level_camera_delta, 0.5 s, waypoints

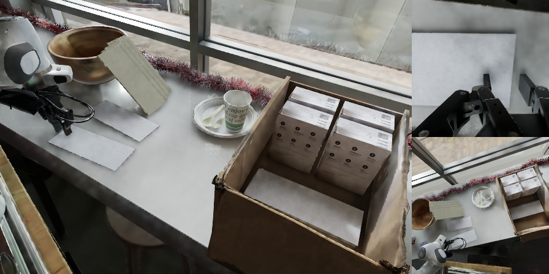R -439 590 666, 5 100 -2, -91 6 42, 40. Camera 603, 2 68 74, 100 -2 0

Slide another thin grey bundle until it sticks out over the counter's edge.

R508500497500500500500
